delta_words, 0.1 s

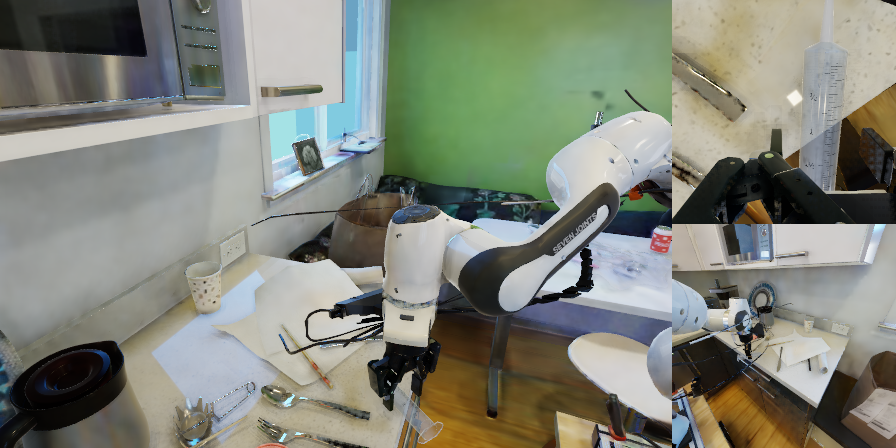R 116 529 517, -1 100 -2, 86 2 50, 60. Camera 556, 0 36 93, 100 0 0

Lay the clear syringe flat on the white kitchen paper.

R down 5 away 1 tipaway 2 open 1
